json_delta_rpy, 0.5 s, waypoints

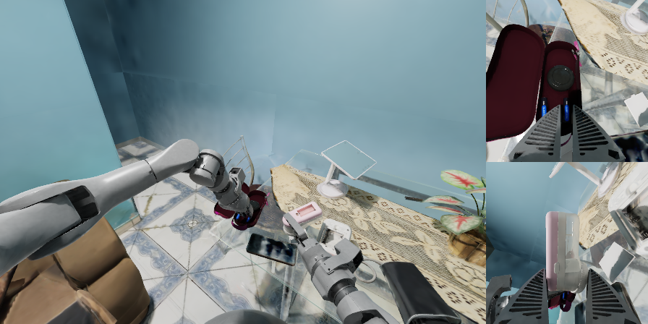R 335 -144 99, 95 22 -21, -10 -42 -90, 74. L 445 -1 41, 36 -34 -87, -41 -89 18, 18. Base. Camera -119 24 604, 87 -1 -50, -1 -100 1

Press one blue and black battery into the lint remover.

{"right": {"position": {"x": -0.1, "y": 0.1, "z": 0.0}, "grip": 0.33}, "left": {"position": {"x": -1.2, "y": -2.8, "z": -18.5}}, "base": {"forward": -0.1, "left": 0.0, "turn_left": 0.0}}
